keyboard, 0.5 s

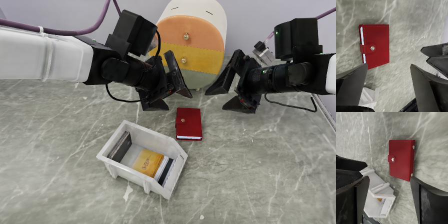R 140 374 383, -54 63 56, 75 67 -3, 69. L 30 381 383, 59 66 47, 76 -65 -4, 70. Camera 501, 2 75 66, 100 -3 0

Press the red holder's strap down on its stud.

R> a1 L> f1 w1
